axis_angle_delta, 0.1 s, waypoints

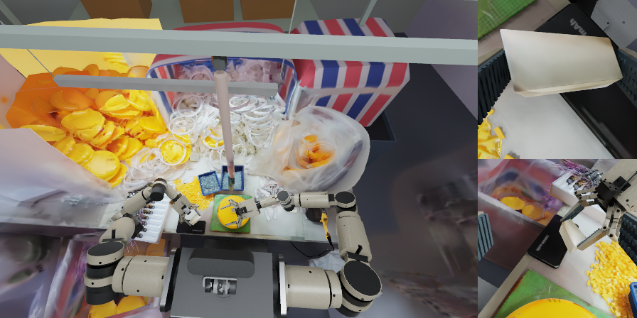R 259 51 211, -26 89 -38, 88 38 28, 74. L 269 225 64, -37 -42 -83, -77 64 1, 64. Camera 33 -43 1219, 48 3 -88, 6 -100 0

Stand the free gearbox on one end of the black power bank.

right position: 0.0 -0.1 0.1; rotation: -0.39 0.20 0.90 0.4; gripper: 7.5
left position: -2.3 -1.3 -0.7; rotation: -0.31 0.13 -0.94 5.9; gripper: 4.3
